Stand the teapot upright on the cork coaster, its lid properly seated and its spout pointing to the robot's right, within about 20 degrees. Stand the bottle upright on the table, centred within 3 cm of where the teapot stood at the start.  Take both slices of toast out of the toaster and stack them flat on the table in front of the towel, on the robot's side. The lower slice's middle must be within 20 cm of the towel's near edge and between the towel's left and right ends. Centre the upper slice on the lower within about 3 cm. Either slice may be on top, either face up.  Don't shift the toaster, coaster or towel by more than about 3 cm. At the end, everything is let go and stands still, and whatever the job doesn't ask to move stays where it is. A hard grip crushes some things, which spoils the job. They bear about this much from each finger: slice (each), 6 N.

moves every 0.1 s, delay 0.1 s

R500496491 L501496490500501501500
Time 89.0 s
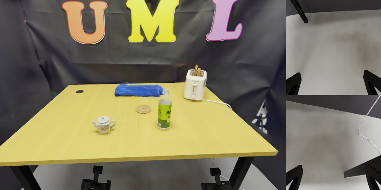C526 R591689363508561579599487499090e581659211 L443687365492560579599514500089e452659213 E500527

R502490485502500500500 L503492480500503501500
R502487475503499501500 L503490469499504501500
R502489470503499501500 L501490464498504502500
R503488468503499501500 L502489463499504502500
R503492481 L501493477
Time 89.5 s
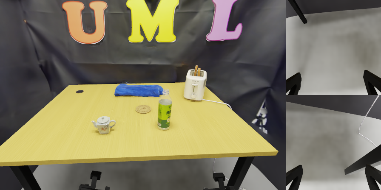C526 R590685353506559581599489500090e581658201 L444682354495560580599516495089e448658202 E500527

R503490481502499500500 L501494477499503501500
R503486477503499500500 L502490472499504501500
R503481470504499501500 L501484466500504502500
R502493476 L500495472499503501500
R502492477501499500500 L502494473498504501500
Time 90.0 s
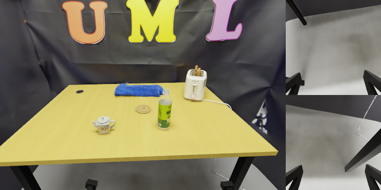C526 R589679341504556583599490502090e582656188 L444676341498559581598518490089e443655189 E500527

R502486475503499500500 L503488471499504502500
R502479471504498501500 L502480468500505502500
R503491476 L502491475499504501500
R503482474503498501500 L502481472499507503500
R503468468506497502500 L503465467499510504500
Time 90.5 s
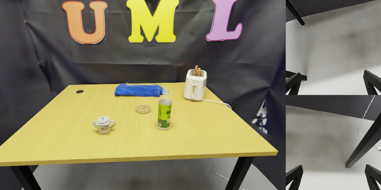C526 R589673329501554584600492504090e583652174 L445670327502560580596521482089e435649176 E500527

R505451470509496502500 L502446473500513507500
R506454474508496502500 L502446481499515507500
R505448488509496502500 L504441495500516507500
R506444497509496502500 L502437501501516508500
R505440504510495502500 L503436505501517508500e434471536
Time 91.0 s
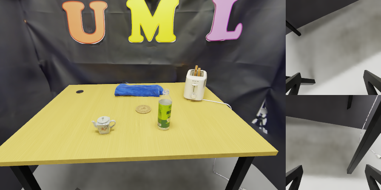C526 R591655318494544590600496508090e586646161 L446649318513561578589528463089e416640172 E500527

R507441506509495502500 L503433505501518508500e432465541
R506442507509495502500 L503430505500519508500e430458547
R506439508510496502500 L504424505500520509500e428448552
R505440508510496502500 L505419505501521510500e426437556
R505440508510496502500e520506525 L505414505500523511500e428428559
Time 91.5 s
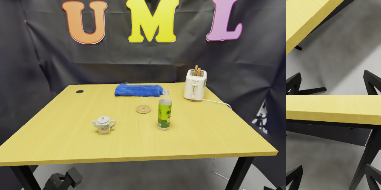C526 R594624320484528595599499517090e592647167 L447622320526562574574536443089e390626187 E500527

R505440511509496502500e523507533 L506408505500525512500e429416563
R504462509505498500500 L505426504500519510500e443428550
R503461511505499500500 L506420503500521511500e445417552
R502455515503499501500 L508423502496523513500e446402556
R504443521e528507562 L509424502493524516500e449386559
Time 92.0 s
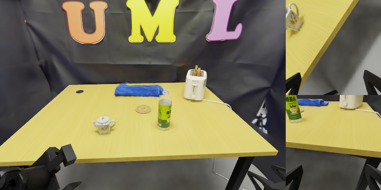C526 R596605323480520596598501521090e599650178 L448602322535565568559542430089e373609201 E500527

R504442525503501499500e532503569 L508438502490522517500e456381556
R504449525501502499500e551490560 L508448501488520518500e463377553
R503455524499502499500e570474549 L509456499486518518500e470375550
R501460526497502498500e587458547 L509467498484516519500e477373548
R503461530495504497500e591447552 L510476498482515519500e485371547
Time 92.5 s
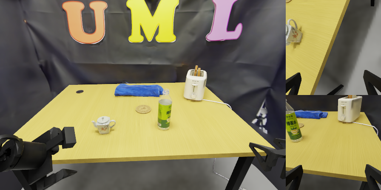C526 R596584333480519596598503519090e616649204 L449587322538574555538542418089e361582215 E500527

R502459534493505497500e594435560 L511485497481514520500e492370547
R503453538492506496500e590428571 L511492496479513520500e500369547
R504450542491507496500e585420579 L511497496478512521500e507368548
R505449544489508496500e578415583 L509497497478511521500e515367548
R507445546489509495500e569410586 L508501496478510522500e523367549
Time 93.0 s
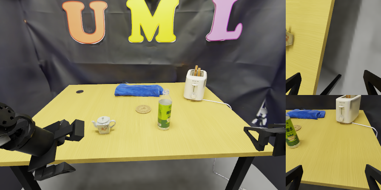C526 R595576342483526595599505516090e638635218 L452585322532585541524534409089e358556224 E500527

R509443547488510495500e560407587 L508505495477510522500e531367550
R510442548488510495500e553403587 L508506495476509523500e539369551
R511441549487511495500e563376574 L508507496477509523500e545373552
R513441548487512495500e569355562 L507508496478508522500e550380550
R516442545487512495500e569344551 L507509496479507520500e552389547
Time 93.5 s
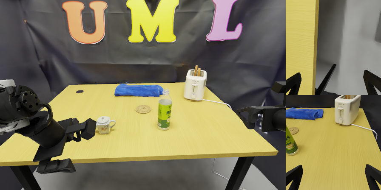C526 R592567352485533593599504514090e650619236 L453585321522594525512523403089e362531234 E500527

R522444543487514495500e565341542 L506509496481506519500e553399543
R527447540488515495500e559344534 L505508497483505517500e552411538
R532454535488515496500e554354523 L504506498486504513500e546425530
R537456532489516496500e549358517 L503505498489503511500e543436524
R541458530489517496500e545365512 L502504499491503509500e538447518
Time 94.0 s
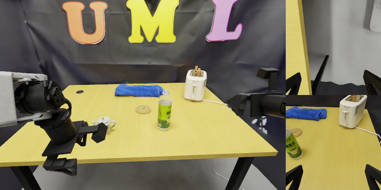C526 R586561359484537591599502517090e658602247 L455588320510599510505509401089e372509243 E500527

R544459528490518497500e540371507 L501502500494502507500e532458513
R546460526491518497500e536378504 L500500500496501505500e525469508
R548461525491518498500e533383501 L500499500497501504500
R549462524491518498500e529388498 L500498501498500503500
R549464521492517499500e527397495
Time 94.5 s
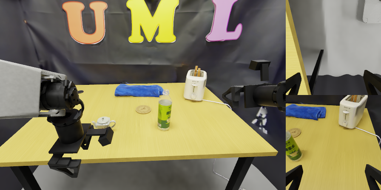C526 R584557363486542590599500515090e663587252 L456590319501600501501501400089e383494249 E500527

R550466519493517499500e524408492 Le510489498
R550469516494516500500e522418490 Le508490497
R548470513496516500500e519428488 L498498500
R546472511497514501500e517438487 L500497501
R542475509498513501500e514448487
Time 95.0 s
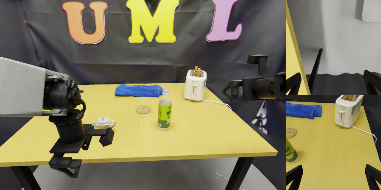C526 R586554366490546588599499511090e666575254 L456590319500600500501500400089e386491250 E500527

R538476507498511501500e512457488
R532478505499510501500e509466489
R526480503501508501500e507475491
R519482502501505501500e505484493
R511483500502503501500
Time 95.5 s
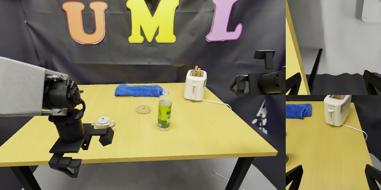C526 R594552368498549587600499502090e669565252 L456590319500600499501499400089e385491250 E500527

R504488500
R502496500
R501497500
R501495500
R501496500
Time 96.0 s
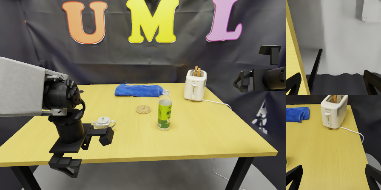C526 R596549368500547588600500501090e669563252 L456590319500600500501500400089e385491250 E500527

R501497500
R501498500
hold
B505500499
B510500499
B515500500
B519500500
B520500500
B520500500
B520500500
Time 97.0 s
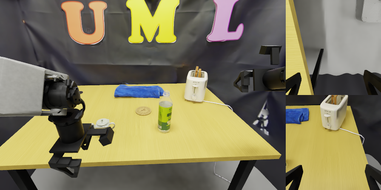C526 R591548369500547588600500500090e664562251 L450589321500600500501500400089e379490252 E500527

B519500500
B519500500
B519500500
B520500500
B520500500
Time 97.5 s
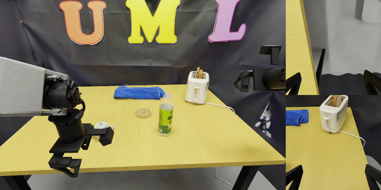C526 R596550373499547588600500501090e670564256 L456591322500600500502500400089e386492252 E500527

B520500500
B520500500
B520500500
B520500500
B520500500
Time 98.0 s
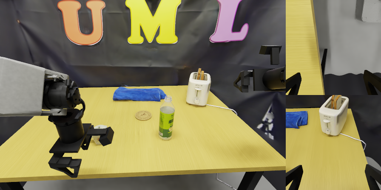C527 R598550371500547588600500500090e671565254 L457592322500600500501500400089e387492252 E500527

B519500500
B519500500
B519500500
B520500500
B520500500
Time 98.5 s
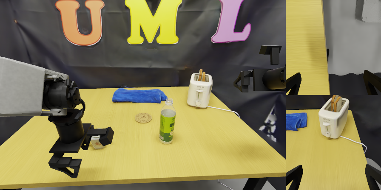C527 R591548367500547588600500500090e665562250 L451589318500600500501500400089e381490248 E500527

B520500500
B520500500
B520500500
B520500500
B520500500
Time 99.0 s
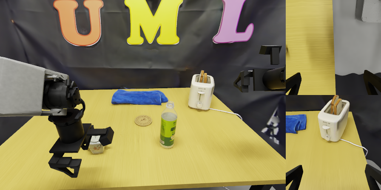C526 R598547373500547588600500500090e671561255 L458588324500600500501500400089e387489254 E500527

B519500500
B519500500
B519500500
B520500500
B520500500
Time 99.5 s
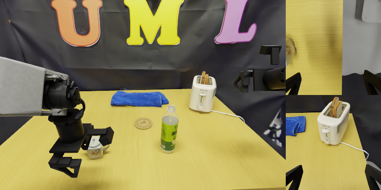C526 R590545368500547588600500500090e663560251 L449587320500600500501500400089e379487251 E500527

B520500500
B520500500
B520500500
B519500500
B519500500
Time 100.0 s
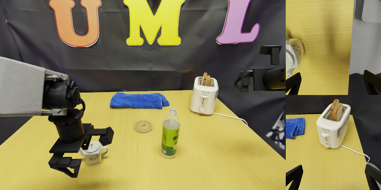C526 R594549371499547588600500501090e668563255 L454590320500600500502500400089e384491250 E500527

B519500500
B520500500
B520500500
B520500500
B520500500
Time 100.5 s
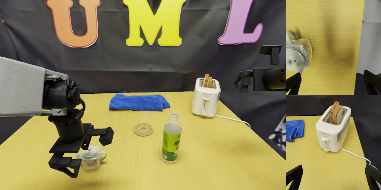C526 R591550370500547588600500500090e664564253 L450591321500600500501500400089e380492251 E500527

B520500500
B520500500
B520500500
B519500500
B519500500
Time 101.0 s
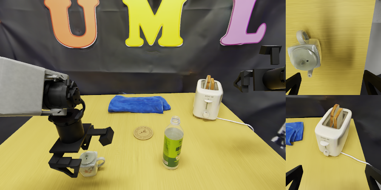C526 R591548372499547588600500501090e665563255 L451590322500600500502500400089e381490252 E500527

B519500500
B520500500
B520500500
B520500500
B515500500
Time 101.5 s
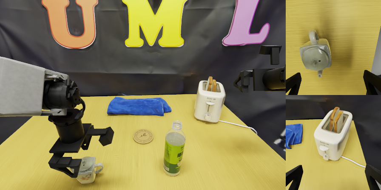C527 R595549371499547588600500501090e668563254 L454590321500600500502500400089e384491251 E500527

B510500500
hold
hold
hold
hold
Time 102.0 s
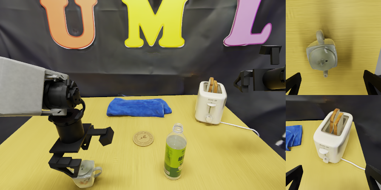C526 R592546375499547588600500502090e666561259 L452588324500600500503500400089e382488254 E500528

E475587
E475587
E486543
hold
hold
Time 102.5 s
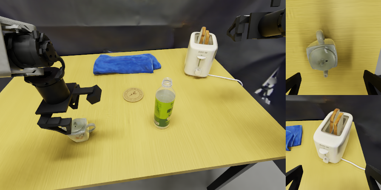C544 R583545374493547588600500508090e665560264 L446587314500600500509500400089e382487239 E495544

L497503505500498500500
L493508510500496500500
L490517514500495500500
L489525513499494500500e506500516
L493528506499496500500e507499516
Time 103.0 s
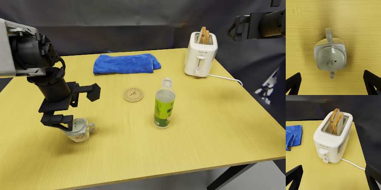C544 R583545374493547588600500508090e665560264 L444591319501600501514501401089e382489242 E495544

L497527501
L502525499
L502528497
L501526496e506501515
L501522497e508497513
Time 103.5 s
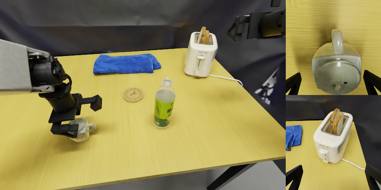C544 R583545374493547588600500508090e665560264 L442603321499600501517501401089e383491249 E495544

L500511497
L503501500
L501499500500500500495
L501499500500500500495
L501498500500500500492
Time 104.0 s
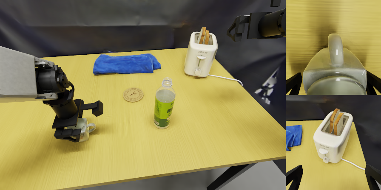C544 R583545374493547588600500508090e665560264 L442609320500600500517500401086e385491252 E495544

L501498500500500500492
L500499499500500500492
L500499499500500500492
L500499499500500500492
L500499500500500500492
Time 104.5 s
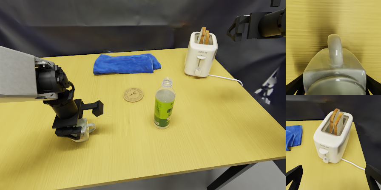C544 R583545374493547588600500508090e665560264 L442609320500600500517500401070e385491252 E495544

L500499500500500500492
L500499500500500500492
L500499500500500500492
L500499500500500500495
L500499500500500500495
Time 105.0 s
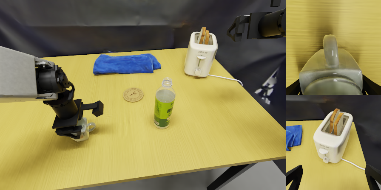C544 R583545374493547588600500508090e665560264 L442609320500600500517500401063e385491252 E495544

L500492500500500500506
L500486500
L500476501
L500469502e510477486
L500471503e512476487
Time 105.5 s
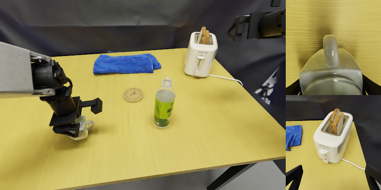C544 R583545374493547588600500508090e665560264 L442605319500600499517499401063e385490250 E495544

L501474503
L501486502501509500500
L500494502500517500500
L499497502500527500500
L500498501500534500500
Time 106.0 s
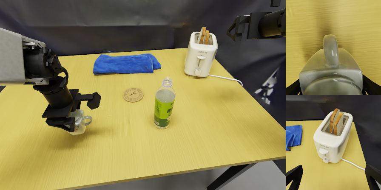C544 R583545374493547588600500508090e665560264 L443597319501600499499499400063e389482246 E495544

L499497502501538500500
L500496501501540500500
L500497501500541500500
L500497500500541500500e489511498
L501498500500541500500e485515498
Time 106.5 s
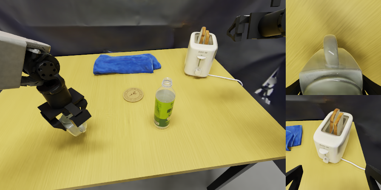C544 R583545374493547588600500508090e665560264 L442597319500600500433499426063e389482246 E495544

L501499500500540499500
L500500499499540499500
L501499500499541499500
L500499500500541499500
L499499501500540499500
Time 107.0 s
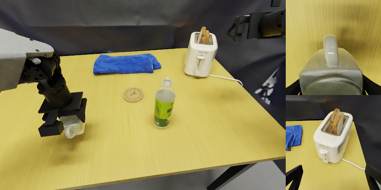C544 R583545374493547588600500508090e665560264 L443596319499600499400499494063e383489246 E495544

L499501499499538499500
L499502499499538499500
L496497499500538503500e555432506
L499488501501541503500e544447503
L496491497499532503500e532462501
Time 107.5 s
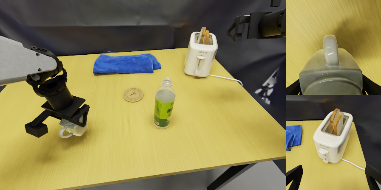C544 R583545374493547588600500508090e665560264 L444598320503600501409502541063e384489246 E495544

L493495494497522504500e522475501
L494496496498513503500e514484500
L497495502500503502500
L500496503
L500497502
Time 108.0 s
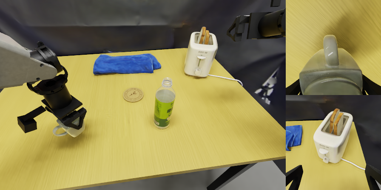C544 R583545374493547588600500508090e665560264 L442597319500600498421501562063e391480246 E495544

L500498502
L499498502
L500498502
L500498501
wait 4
L507499509500504500500
L514500517500508500500
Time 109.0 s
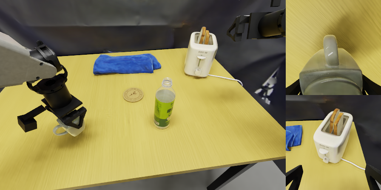C544 R582545374493547588600500508090e665560264 L443596319500600499421501562063e392480247 E495544

L520501525500511500500e532486530
L521505525499512501500e543481533
L523503530500514502500e548481536
L528500535501515502500e548486536
L527502532500514501500
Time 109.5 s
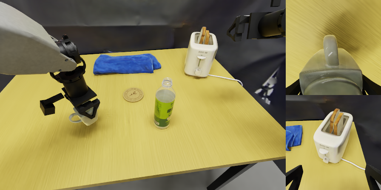C544 R583545374493547588600500508090e665560264 L453597331501600499434501575063e405476259 E495544

L523504529499513501500
L514503519500508500500e536491519
L513504519500508501500e542489518
L519501523500511502500e542493521
L529498533501514501500
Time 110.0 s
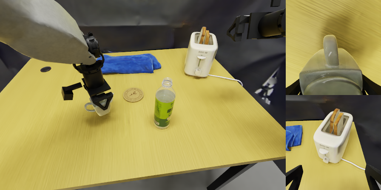C544 R582545374493547588600500508090e665560264 L462598343501600499450501586063e422474271 E495544

L517501520500508501500
L513504519500508501500
L517504522499510500500
L522501531501512501500e527509521
L520501520500509500500e523505515
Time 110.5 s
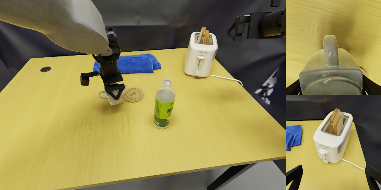C544 R583545374493547588600500508090e665560264 L472598356500600500467500594063e433477280 E495544

L518502519500509500500
L519502523500510500500
L522502531501512501500
L518503519499508501500
L517510515499507500500
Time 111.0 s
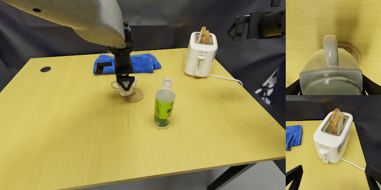C544 R583545374493547588600500508090e665560264 L482598368500600500485499599063e443481287 E495544

L515516516499508500500e521513516
L508518514501505500500e517511513
L503520504
L503516496
L499511498
